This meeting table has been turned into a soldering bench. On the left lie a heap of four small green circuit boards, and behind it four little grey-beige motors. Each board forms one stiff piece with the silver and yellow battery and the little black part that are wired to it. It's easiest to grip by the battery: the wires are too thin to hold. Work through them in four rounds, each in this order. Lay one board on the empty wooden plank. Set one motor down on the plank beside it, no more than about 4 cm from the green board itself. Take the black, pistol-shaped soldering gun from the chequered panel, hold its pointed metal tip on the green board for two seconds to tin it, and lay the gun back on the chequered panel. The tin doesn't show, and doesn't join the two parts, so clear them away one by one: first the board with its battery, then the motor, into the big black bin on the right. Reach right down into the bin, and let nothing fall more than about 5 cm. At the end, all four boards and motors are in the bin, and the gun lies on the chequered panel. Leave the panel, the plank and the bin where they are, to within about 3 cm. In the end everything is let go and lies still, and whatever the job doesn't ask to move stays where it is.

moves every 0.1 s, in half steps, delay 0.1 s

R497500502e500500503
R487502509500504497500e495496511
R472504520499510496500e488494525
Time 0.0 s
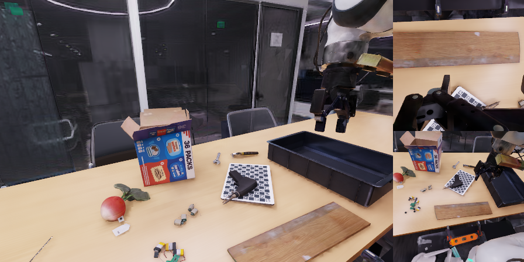C519 R590549370489597479410482461088e633457273

R451508532500516493500e479490544
R429510545500520490500e468486562
R407516556501526487500e456486580
R386522561501530487500e444486594
R366530563501534487500e432490604
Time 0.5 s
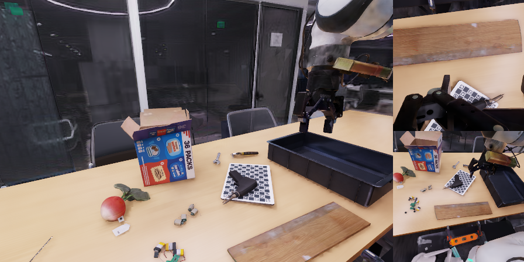C519 R579551376493598482405487472088e629455281

R347540561501538487500e419496611
R329550556501542487500e408502616
R315560550499544488500e396512617
R303570536499544488500e385520615
R294580523499544491500e379532610
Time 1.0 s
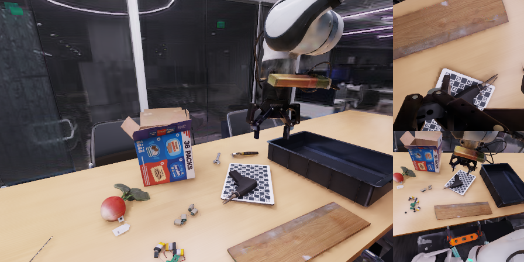C519 R553558383496599485400495493088e617455295

R288590508497544492500e374542603
R288598490498546494500e372550593
R290604476497546495500e370560579
R298608463497546495500e371566567
R310608453495544496500e375570556
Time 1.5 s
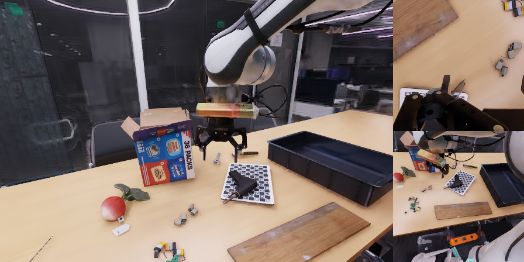C519 R516575379497599486402499519088e597461310

R323606443495542496500e385574545
R340602436494538499500e394574533
R357594436494536499500e405570525
R379584439494532499500e418566519
R400570445494528499500e432558514
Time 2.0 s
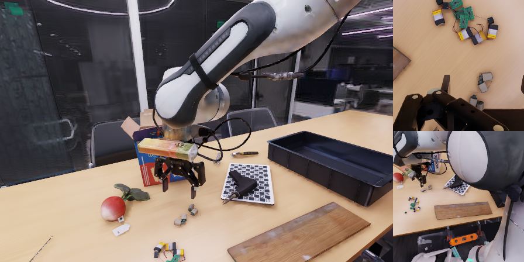C519 R484595365496599486410502543088e577473316

R421554458493522500500e448548510
R444536473496516501500e463534506
R465520488496512501500e477522506
R479510498497508502500
R487504499497506502500
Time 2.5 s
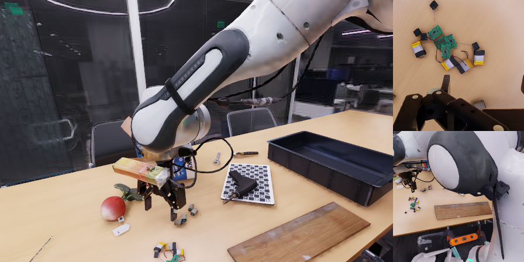C519 R475602359495599484413503550088e570479317

R490502500
R492502499
R493504497
R494504499
R496504501
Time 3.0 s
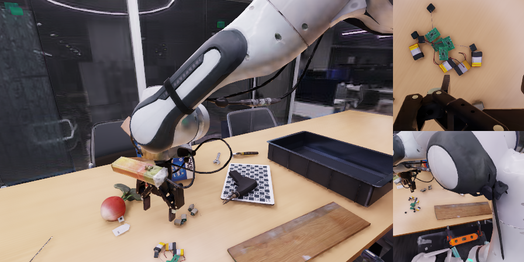C519 R474602359494599484414503551088e569479318

R498502501
R498502501
hold
hold
hold
R498526494500500500460
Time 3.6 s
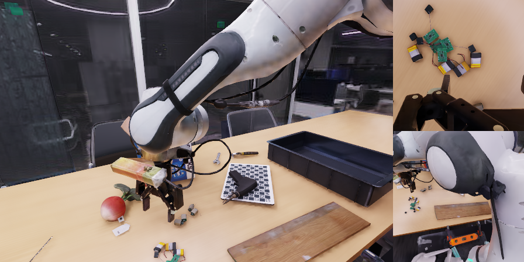C519 R474603359494598483414503552088e569480318

R495552489501500502460
R492580486501500502460
R495590482501498502467
R498576484500498500477
R500562486500498500486
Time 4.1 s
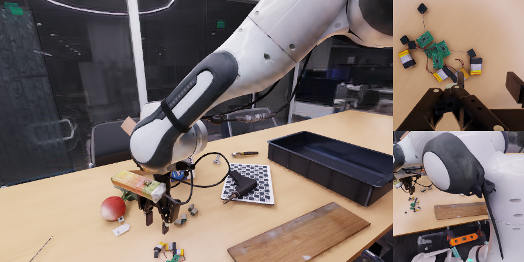C519 R473613358493598484415502552053e566484320

R498548487
R495538489
R496532491
R494528492
R495520493
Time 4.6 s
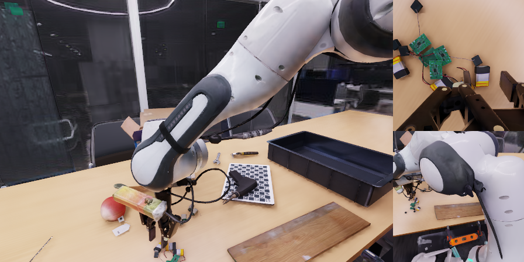C519 R473623356493598483415503552043e563489321

R495518493
R495516493
R495518493
R495518493
R495518493
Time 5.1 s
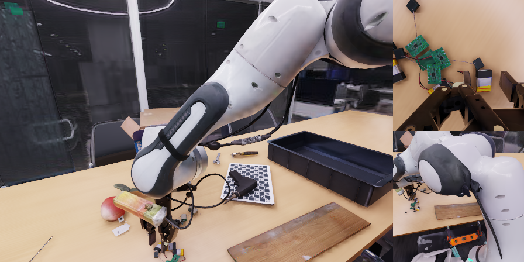C519 R472625356493598483415503552043e562491322

R495512493
R497506495
R497506495
R497506495
R498504497
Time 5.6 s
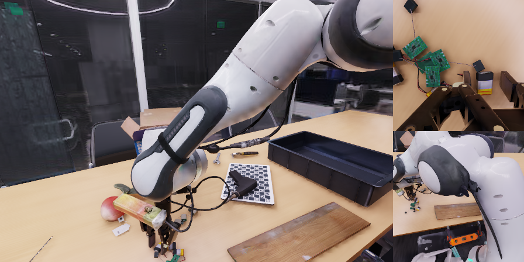C519 R472627355493598483415503552043e561491322

hold
hold
R503498505
R503498505
R504498502
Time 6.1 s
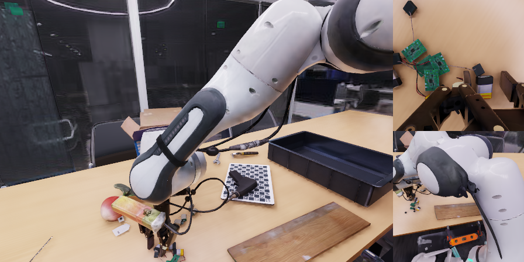C519 R471627355493598483414502551043e560492321

hold
hold
hold
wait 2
R503498500500500500460
R503498500500500500460
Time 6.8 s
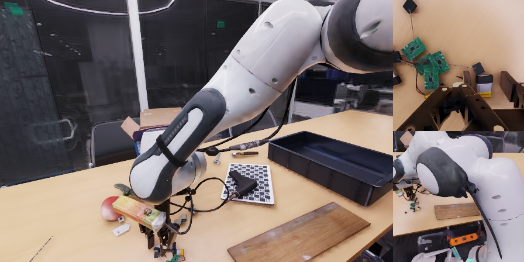C519 R472627355493598484414502551042e560492321

R502498499500500500460
R502498499500500500468
R502498499500500500478
R503498498500500500479
R503498498500500500479
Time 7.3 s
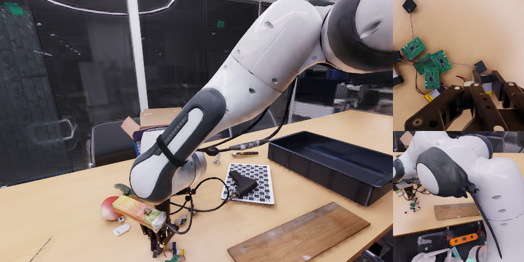C519 R472627355493598484414502551021e561491321

R503498498500500500479
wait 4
R502472499
R502446499
R512422499
R525408497
R550410499
R570418499
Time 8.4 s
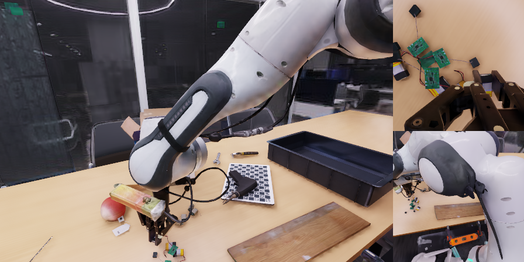C519 R472616356491598485414500551021e565485319

R568442499
R555464498
R537484496
R521496495
R512500496
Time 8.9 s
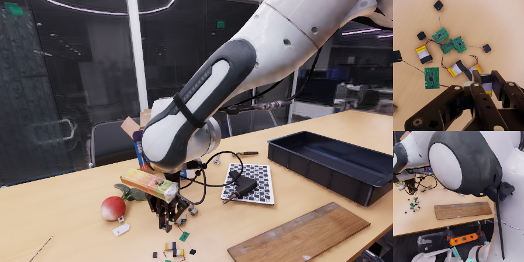C519 R479608356492599485414500551021e571478317

R507500500
R504498499
R503498500
hold
hold
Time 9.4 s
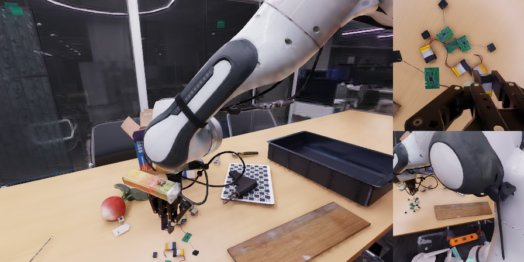C519 R481609356493599484414502551021e571477317

R497498500
R494498499
R494498499
R496500501
R496500501
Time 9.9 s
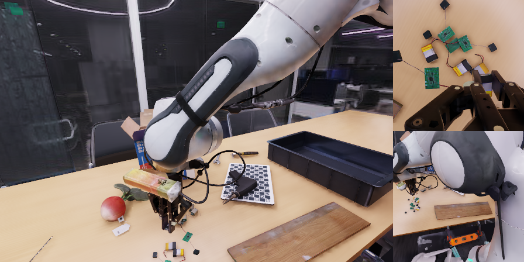C519 R481608355493598484414502551021e572477317

R497500502
R497502502
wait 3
R525504497500488500490
R553506495501474502490
R581508490501462502490
R603504486501456502490
R613498484504454502490
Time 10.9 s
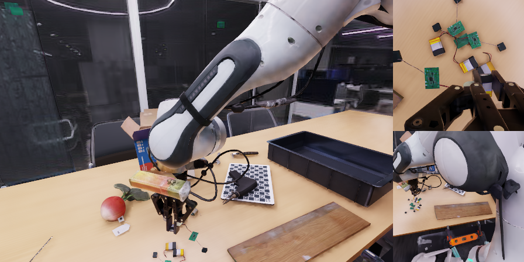C519 R488610355495598481407503537021e574476317

R617494482506452505490
R617494482507452507490
R618494480507452507490
R617496482507452507490
R618496483509450506490
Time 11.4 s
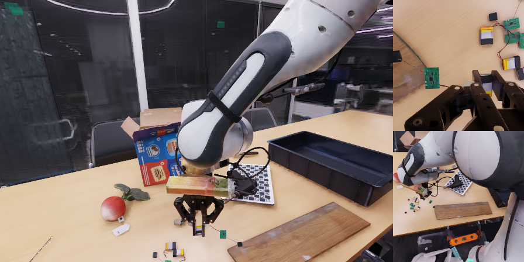C519 R504610352499598479401501512021e582470317

R616496484509450506490
R614496485509450506490
R613496484509454506490
R613496487509460506490
R613498487510462508490
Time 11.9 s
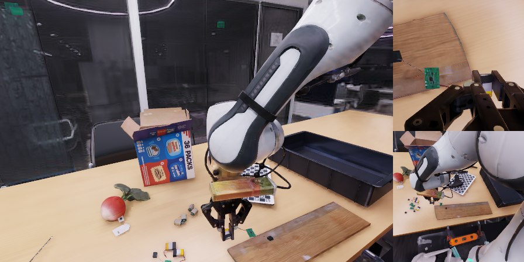C519 R523611350503598478402499482021e590465313

R613498487510462508490
R611502488510458508490
R610504486509456506490
R602508489510450508490
R592512492510448508490
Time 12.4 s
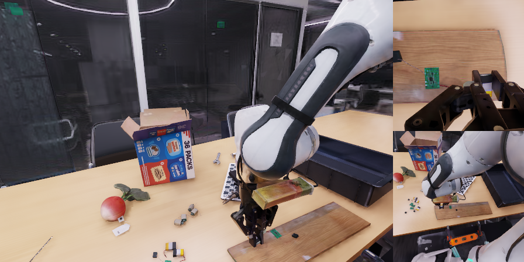C519 R543614346506598479410496456021e597461310

R568508496509460506490
R550516499509470506490
R535520505509478506490
R529524506509482506490
R525526507510486503490
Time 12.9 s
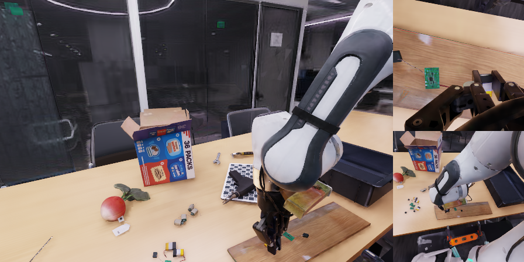C519 R552617345507598481420494440021e599460309

R519522509508490501490
R512522511507494503490
R508522511507496503490
R506522513507496503490
R506524513507496503490
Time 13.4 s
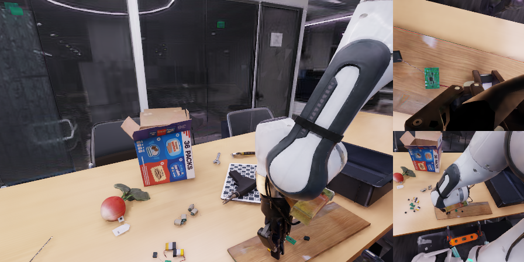C519 R554621344508598482422494437021e598461311

R506524513507496503490
R505520514507498503490
R505514514507498503490
R503508515507498503490
R503504515507498503490
